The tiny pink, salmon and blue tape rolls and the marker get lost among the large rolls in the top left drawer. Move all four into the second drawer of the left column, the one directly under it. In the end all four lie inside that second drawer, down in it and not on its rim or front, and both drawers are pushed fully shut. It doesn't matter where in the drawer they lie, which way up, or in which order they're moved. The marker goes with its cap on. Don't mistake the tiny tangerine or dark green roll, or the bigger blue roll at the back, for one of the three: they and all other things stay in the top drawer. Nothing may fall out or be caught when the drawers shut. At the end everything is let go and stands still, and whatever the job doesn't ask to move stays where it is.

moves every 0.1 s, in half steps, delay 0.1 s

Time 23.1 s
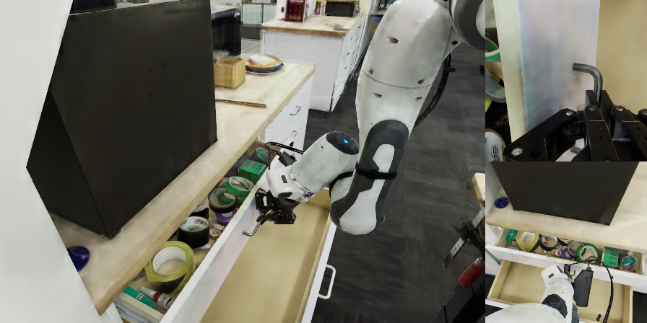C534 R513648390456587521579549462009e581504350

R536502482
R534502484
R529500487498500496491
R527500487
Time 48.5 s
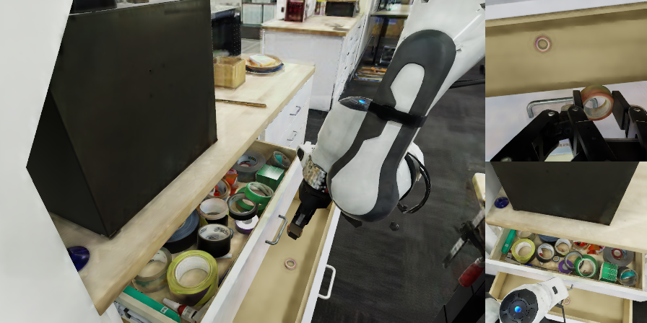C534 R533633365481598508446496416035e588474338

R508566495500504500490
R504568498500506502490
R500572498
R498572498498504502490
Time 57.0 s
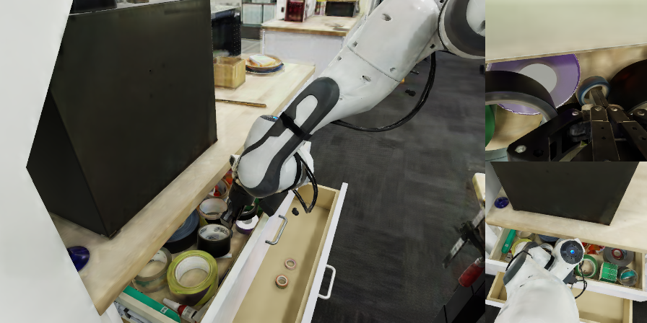C534 R487651382465593488458473413000e584512356

R506504495
R511504493
R525506485
R536506478
R537502472500500496500
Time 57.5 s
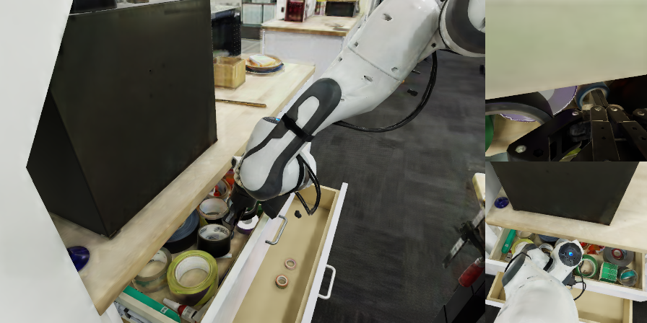C534 R489652381465593489458474413000e584511356

R534502464
R523502467
R515502474
R508502485
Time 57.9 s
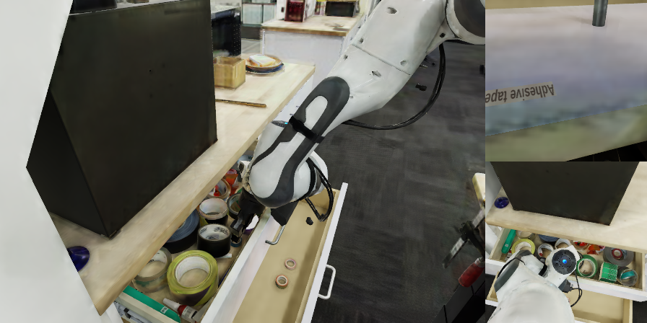C534 R494652375467594488458474413000e584507356

R505502493
R504486498
R504468500
R504462500505488489500
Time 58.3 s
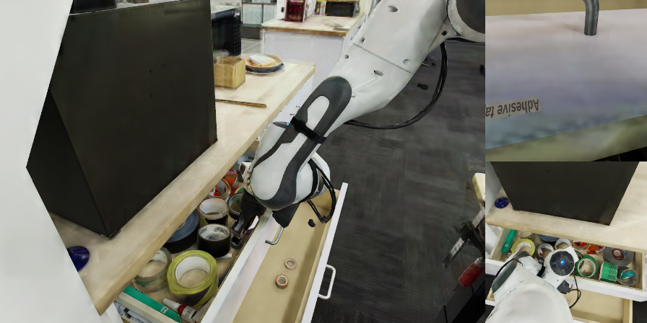C534 R495650374467594488458474413000e584505355

R508470499510478481500
R504478500514476476500
R502480498516476478500
R507480505514476476540
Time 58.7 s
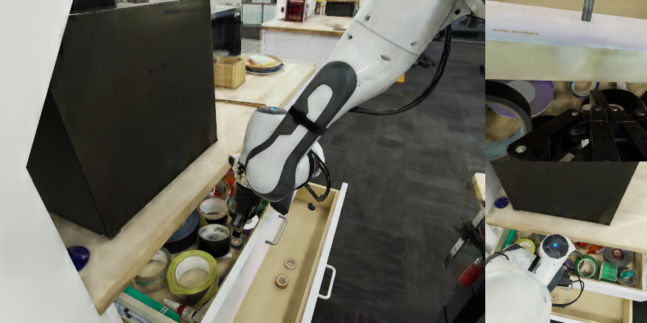C534 R496644373480597491470485406000e581498348

R507476507514476476540
R502484504509488487540
R502496502504498496531
R506504503502500500522
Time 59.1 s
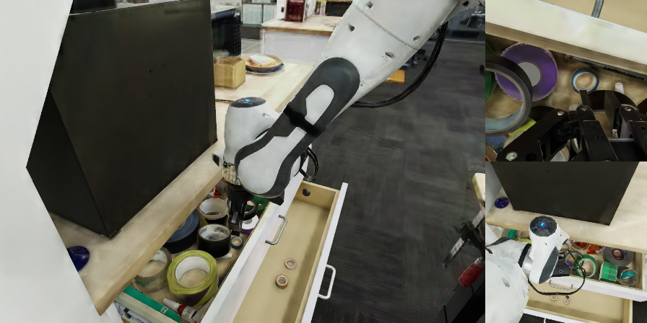C534 R496640373493600496482494402026e579496341

R503502506500500500512
hold
hold
hold
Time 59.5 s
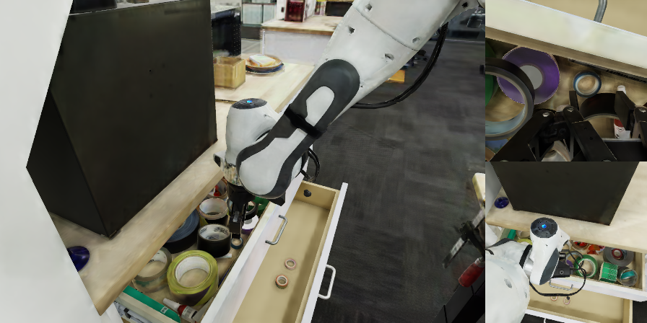C534 R497641374493600496482494402043e579497342

hold
R502520502503500510500
R502542502504502520500
R506554499504502522500
R504546502504500518500
R494522501501500510500
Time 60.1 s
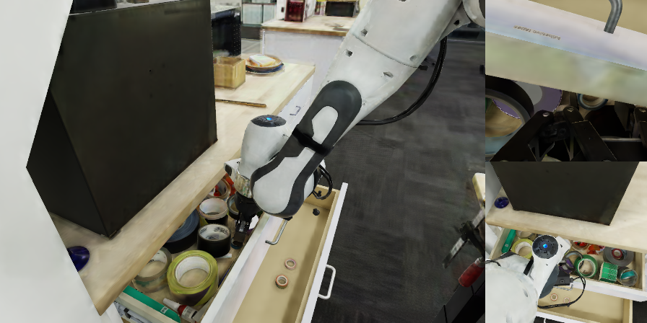C534 R497649374481598499481495402043e579501344

R494518499
R494516499
R494514501
R498508500
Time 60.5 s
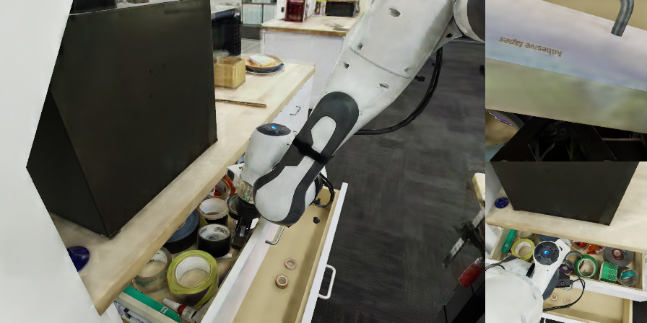C534 R497652374479598499481495402043e579504346

hold
R500502500500500500460
R500502500500500500460
R498502500500500500460
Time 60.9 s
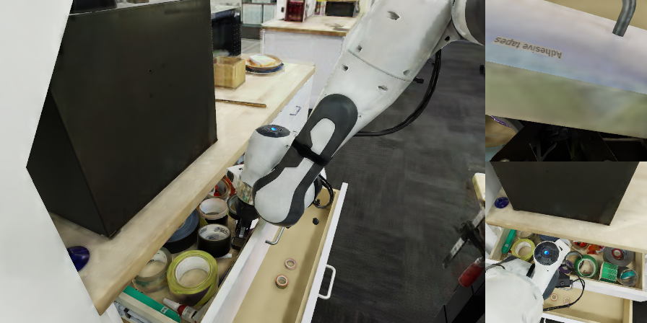C534 R496653374479598499481495402036e579505346

R498502500500500500468
R500502500500500500468
R500502500500500500468
hold
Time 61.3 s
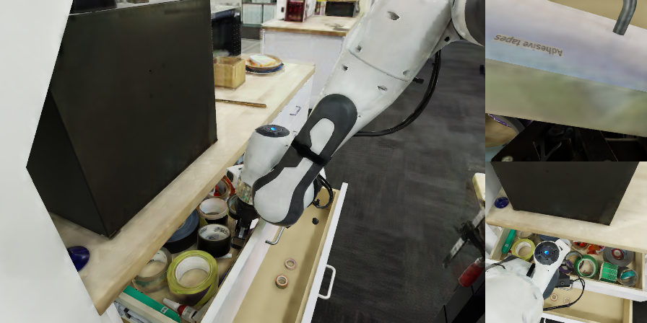C534 R496653374478598499481495402032e579505346

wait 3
R502496500
R502492500
R504482500
R508470499
R512442501
R518422500
R518406500500504498490
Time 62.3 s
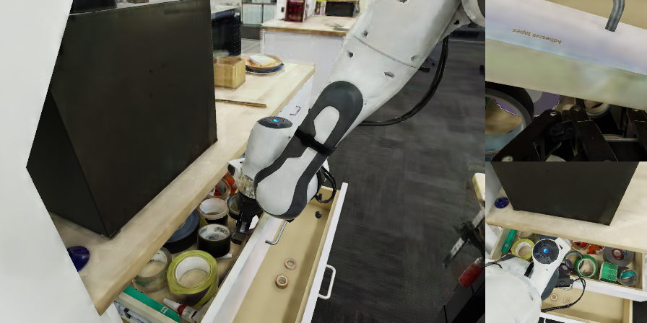C534 R497646375478598499481495402032e580498345

R516406498500510498490
R508404499500514498490
R506404497502516500490
R506440499500510498490
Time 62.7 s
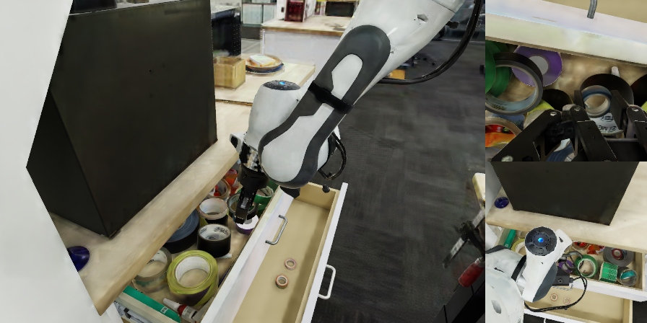C534 R499626375478598501474495404032e584483342

R508482497
R504508502
R500502504
R500492500
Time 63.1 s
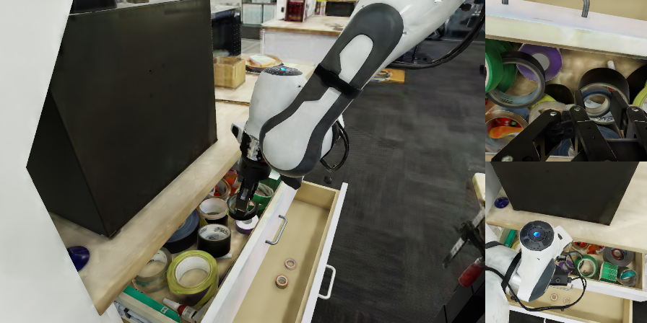C534 R499622375479598501471495404032e586479339

R502494500
hold
hold
hold
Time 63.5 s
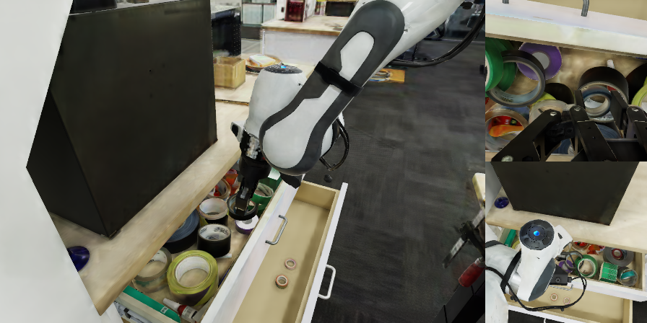C534 R499621375479598501471495404032e586477339

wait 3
R524496481502506500490
R546492465502512500490
R563488453502514500490
R535490474500508502490
R534496480502510500490
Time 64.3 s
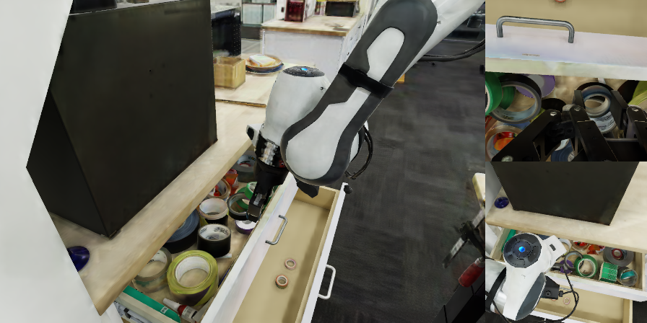C534 R508620368479598503464495407032e588472335

R545500471500514500490
R561498453502514500490
R537494470502508502490
R530514481502508500490
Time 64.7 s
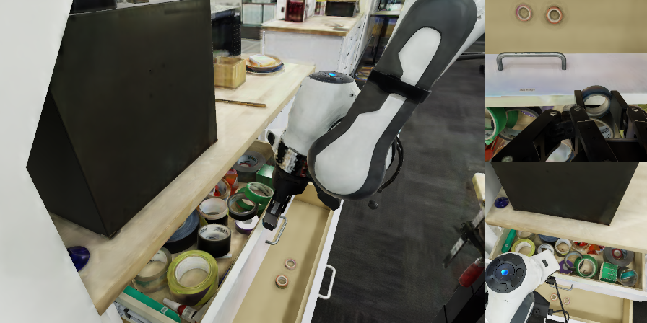C534 R517619361480598505457496410032e590468331

R534532478500512500490
R548542465502514500490
R533550470502512500490
R520560484500510500490
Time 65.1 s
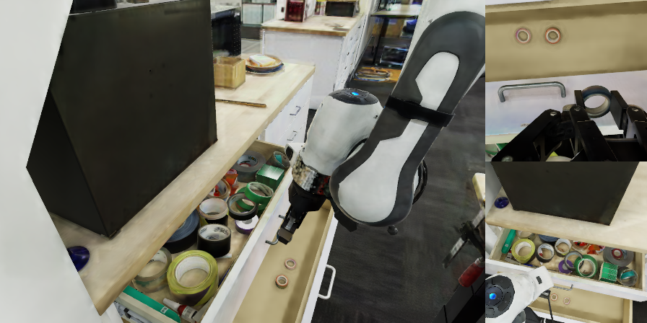C534 R525626355480598507450496414032e588470329

R511572493500508500490
R511574495502506502490
R505570491502506502490
R503570492500506500490
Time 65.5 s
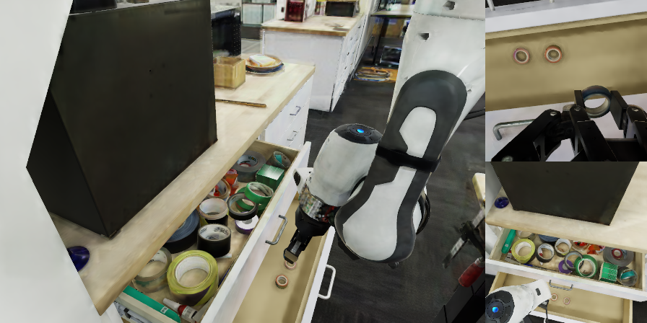C534 R529640353481598508445497416032e582480331

R502544498
R496542502
R494552501500504502490
R498578500
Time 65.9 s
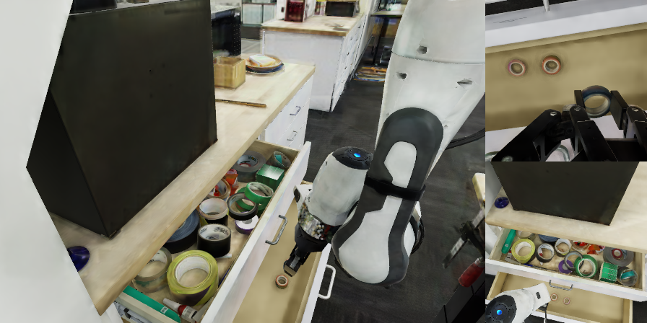C534 R530650351481598509443496418032e578489332

R496554504
R489544505
R483548508
R483576510
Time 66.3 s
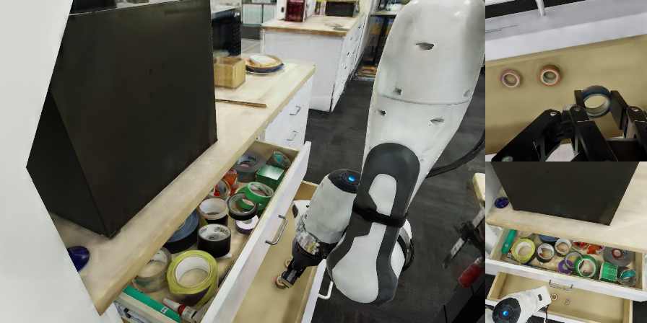C534 R529661351481598509442496419032e575500334

R491554509
R487544509
R485546508
R483564510
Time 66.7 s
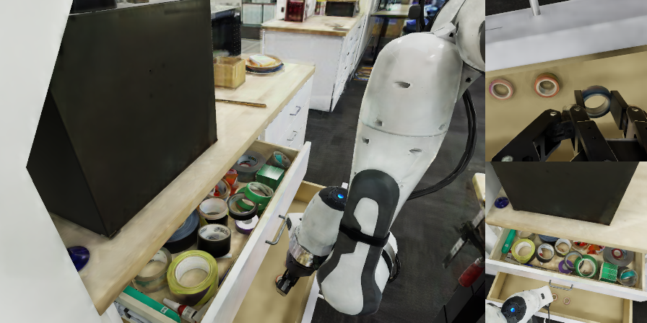C534 R526672352481598509442496419032e574511334

R489554509
R490536505
R490528505
R493530507
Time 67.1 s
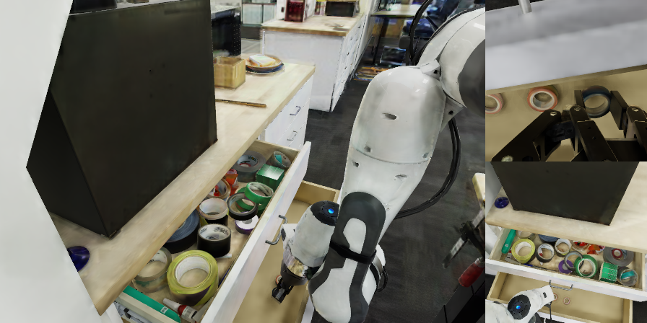C534 R524682353481598509442496419032e574521334

R495526507
R496516504
R496514504
R496516504
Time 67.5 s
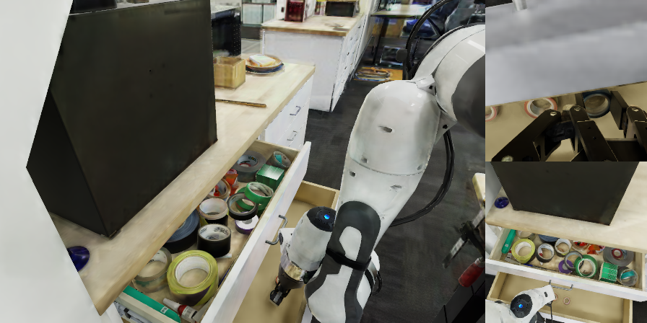C534 R524686354481598509442496419032e574526334

R496518504
R496514502
R498508502
R498506502
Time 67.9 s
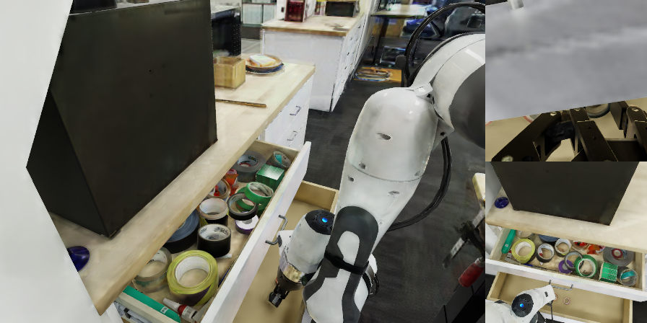C534 R523688354481598509442496419032e574528333

R500506504502500498514
R500504502502500498511
R500500502502500500511
R500500502500500500505
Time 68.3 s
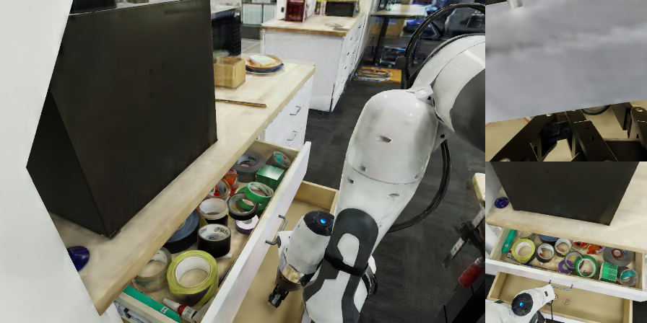C534 R523689354481598509442496419041e574529333

R502500504
hold
hold
hold
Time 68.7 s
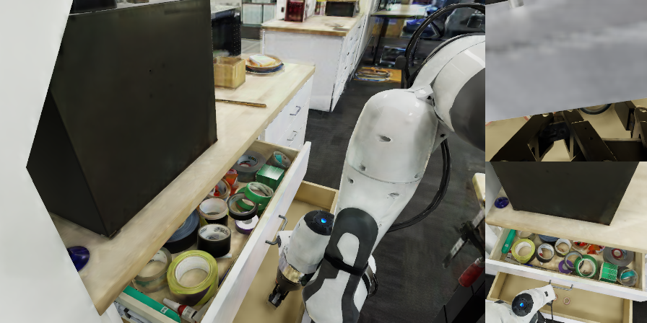C534 R523689354481598509442496419043e574527333

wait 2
R504478500
R508456497
R517416492
R523394487
R525382487500500500460
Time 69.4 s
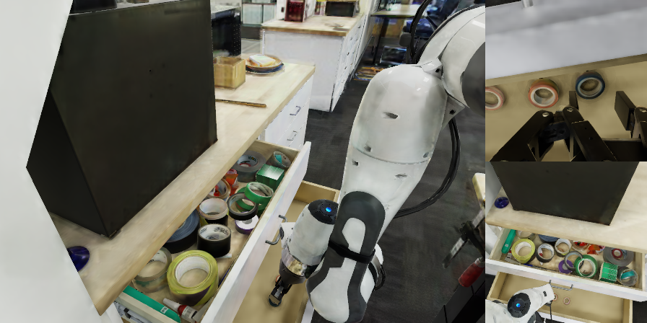C534 R525677354481598509442497418043e574517333

R523384489500500498460
R515388494498500496460
R510388497497498494470
R500384502497498494480
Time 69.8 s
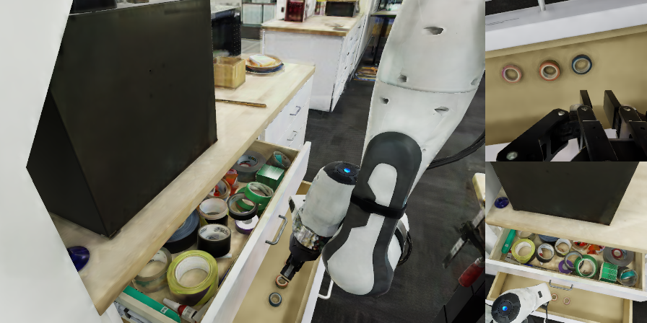C534 R528653352482598508442497418016e577493331

R500386502497498492490
R487394511495496489500
R475398525495494487500
R460432539494492485500
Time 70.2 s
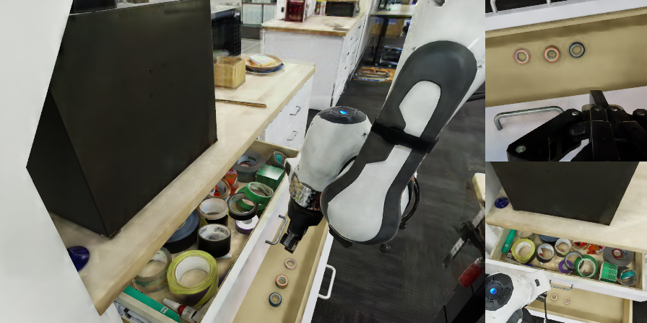C534 R526629354488599505445497417000e585473325

R456462543494492483500
R453482545494492483500
R465488532497496490500
R465492530495496490500
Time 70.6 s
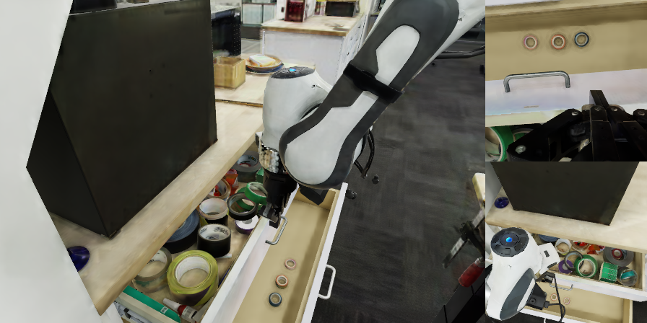C534 R517620362499600500449499414001e586471324

R460504539495494487500
R442502555492492483500
R456498541495494489500
R463512532495496490500
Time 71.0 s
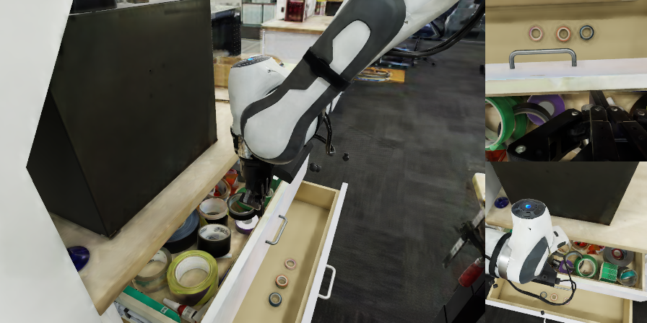C534 R509619370508600495453500412001e583478329

R459524533495494489500
R448530544494494485500
R467518532495496490500
R489522507e494532519
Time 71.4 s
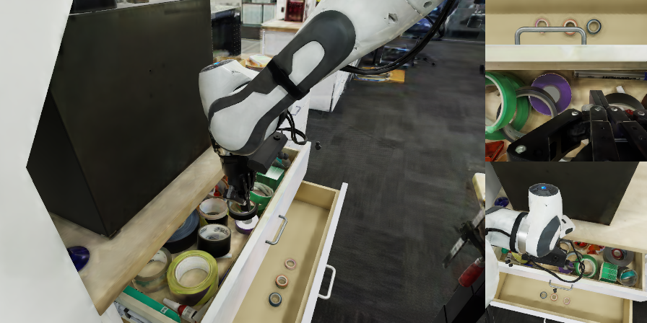C534 R501623377517598492456500410001e578491334

R502530496
R502540500
R500534504
R496522500
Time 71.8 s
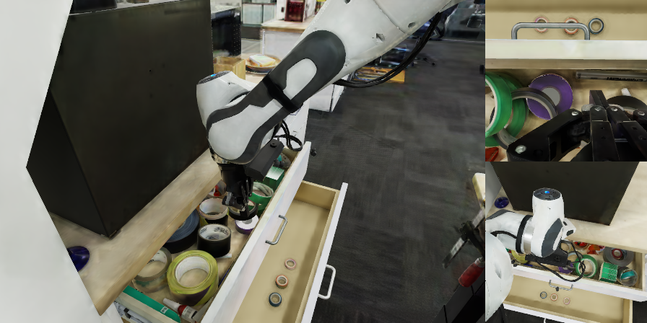C534 R501629377517598491457500410001e577496336

R496516500
R498518502
R498518502
R498516500
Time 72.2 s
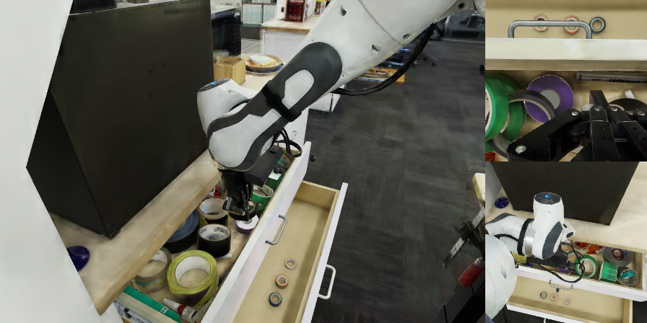C534 R502633377517598492457500410001e576499336

R496516500
R498512500
R498506502
R496500500
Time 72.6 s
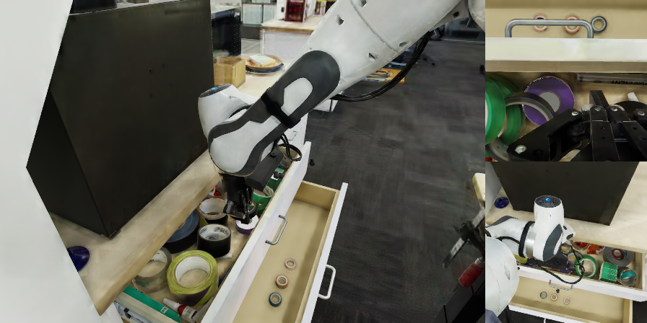C534 R502635377517598492457500410001e576501336

hold
hold
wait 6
R508526497
R512546497
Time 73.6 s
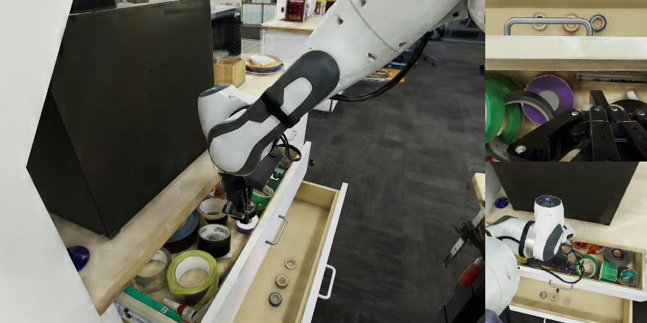C534 R501636377517598491457500410001e576501337

R512554497
R506532497
R504516498
R506516497
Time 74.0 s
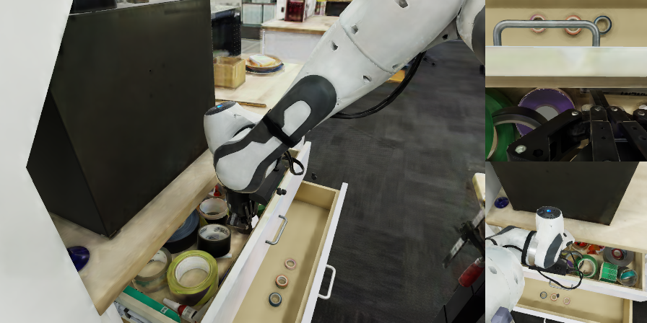C534 R504644376517598492456500410001e575506337

R506522497
R504518498
R502510498
R502508500
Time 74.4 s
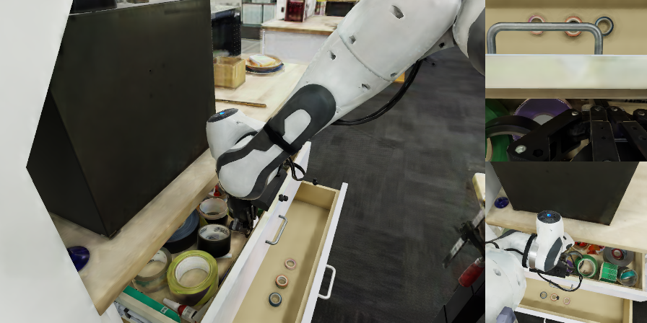C534 R505648375517598492456500410001e575508337

R502512500
R500512498
R500510498
R502508498
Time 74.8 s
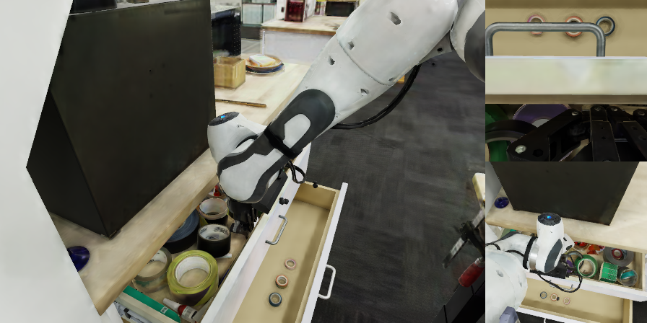C534 R505650375517598492457500410001e575509337

R502506498
R502506498
R502506498
R502506498
R502506498
R502506498
R502506498
R502506498
R502506498
R502506498
R502506498
R502506498
R502506498
R496506500502500504500
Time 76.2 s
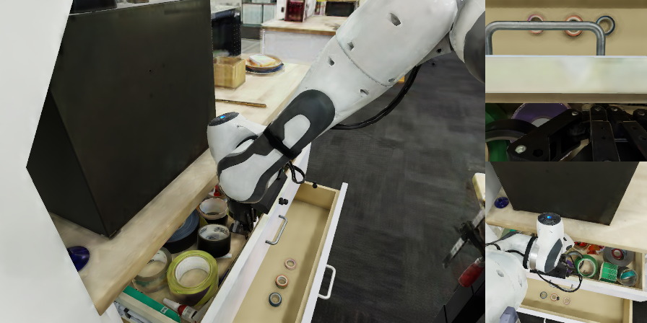C534 R505650375517598492457500410001e575509337

R490508503505500508500
R487508505505500511500
R490508503505500511500
R492508503505500510500
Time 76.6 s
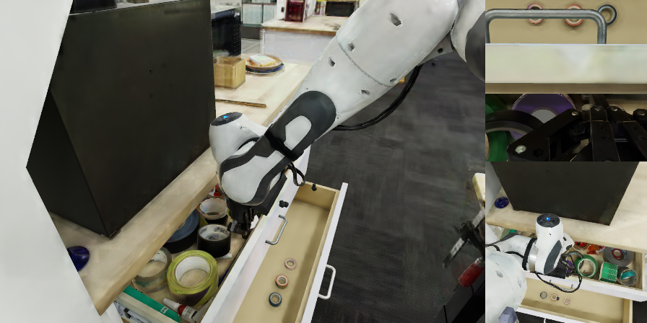C534 R502650377511599494456500410001e575509337

R498508500503500506500
R504506498
R506506497
R508498497
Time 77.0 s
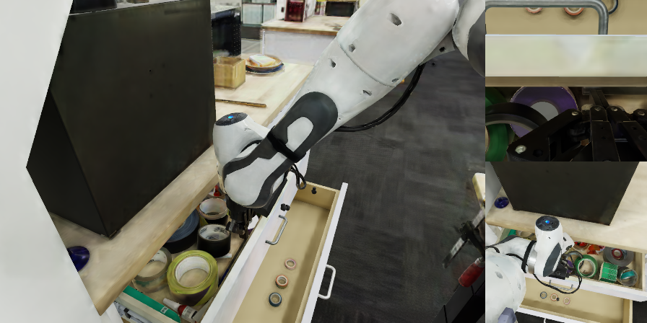C534 R501650377507600496456500410001e575508337

R508488497
R515488492497498492500
R519488490495498487500
R517498492495500487500
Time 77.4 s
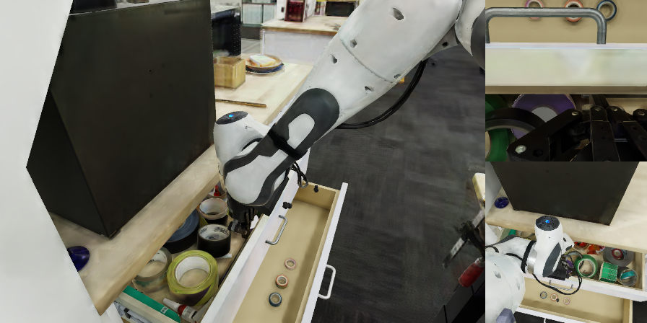C534 R503649376511599494457500410001e575507337

R512506499497500490500
R506510499
R500506502
R502506502
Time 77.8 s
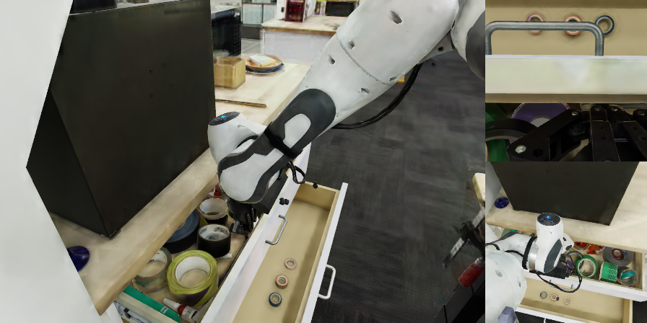C534 R505650375516598492457500410001e575509337

R504506500
R498508502502500504500
R493508507505500508500
R487510509507500513500
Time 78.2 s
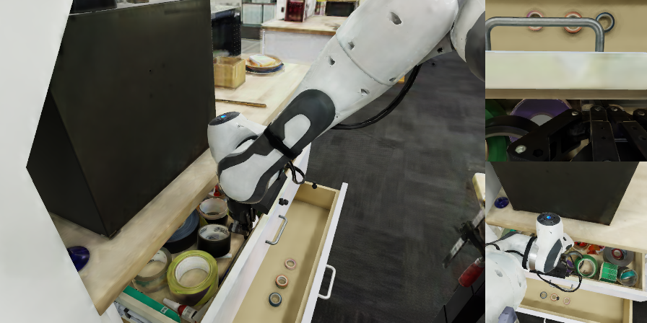C534 R503650376514599493457500410001e575509337

R487508507508500515500
R487508507508500517500
R489508507508500515500
R492508505505500510500
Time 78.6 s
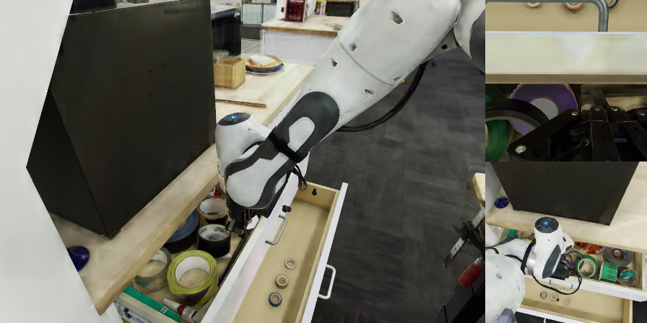C534 R499650378503600498456500410001e575507337

R496508502505500506500
R502506500
R504506500
R508500497
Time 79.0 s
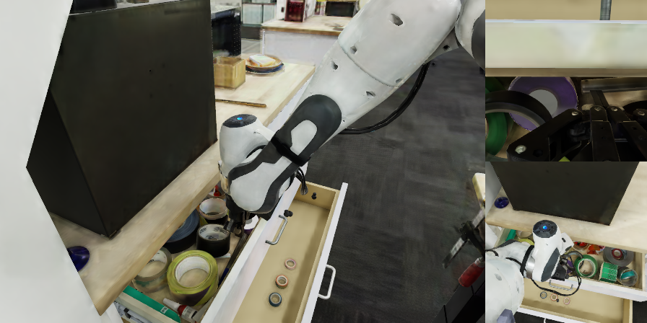C534 R497650379499600501456500410001e575507336

R508494497
R508474497
R504454500
R500456502495508490500
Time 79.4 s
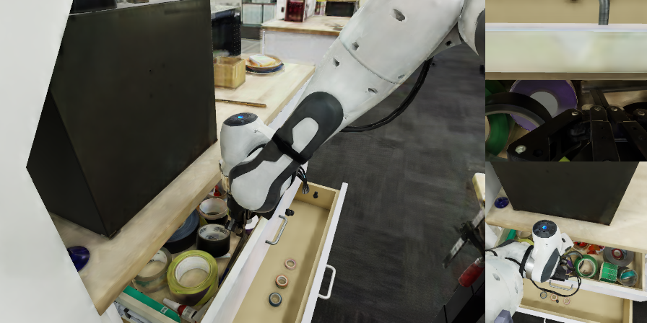C534 R498648378499600501456500410001e575506336

R502476500492518481500
R496490504491522477500
R490490503492520479500
R492484503492520479500
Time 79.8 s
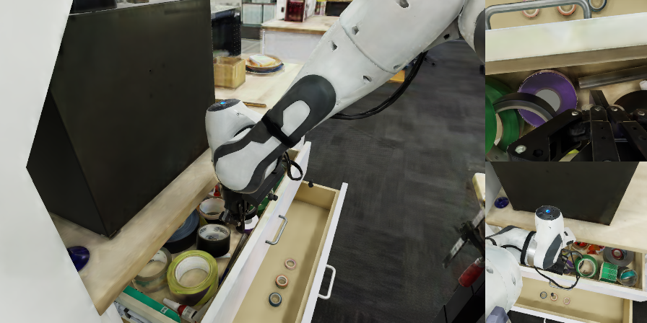C534 R498643378511599494445501416001e575507336

R492482505492522479500
R496490504504560481519
R496496502518596484519
R498498500525604485516
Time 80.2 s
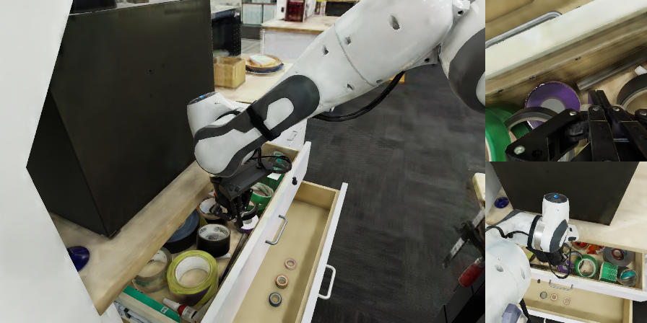C534 R497641379521597487419510442008e575516338

R497496494525604485507
R500496500525604485500
R500498502525604485500
R500496500513558493500
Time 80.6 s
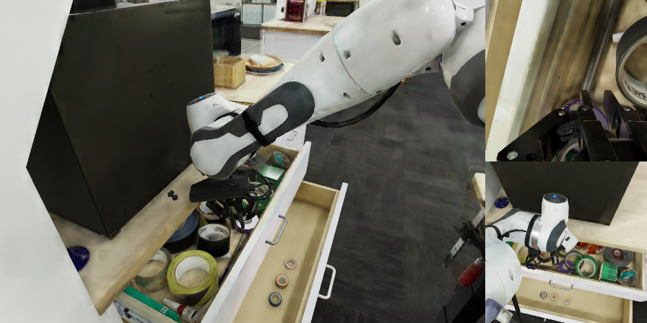C534 R497641379521597487405524520020e574517335

R498496500504512498500
R500496504
R500496504
R500496502
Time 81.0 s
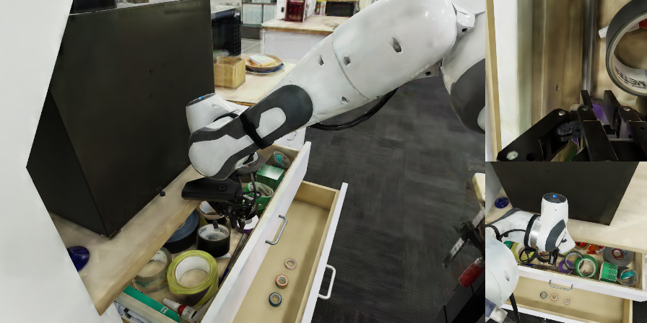C534 R497641378521597487410525535020e573518334

R500496500
R500496500
hold
hold
